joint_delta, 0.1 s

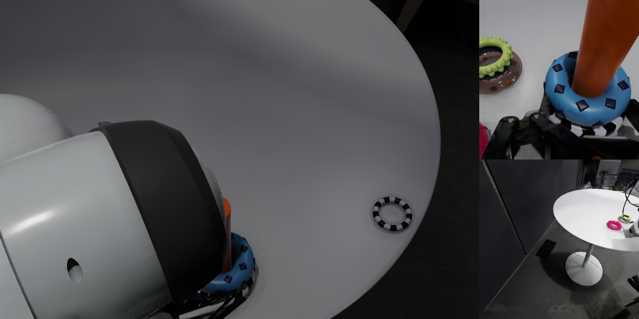R joints 11 27 -6 -139 -91 129 -16, 460 -123 31, 24 -79 -57, -96 -30 1, 87. Camera 11 -14 950, 55 -19 -81, -33 -94 0

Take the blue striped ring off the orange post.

R504437503458521493473487
